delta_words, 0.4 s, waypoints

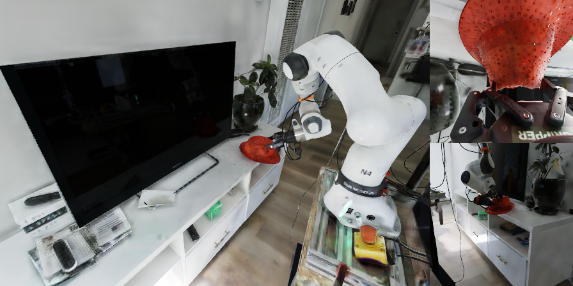R 325 656 1043, -85 48 23, -27 -1 -96, 84. Camera 744, 1 54 84, 100 -3 0

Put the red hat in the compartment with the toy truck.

R down 7 away 6 tipaway 0 close 47
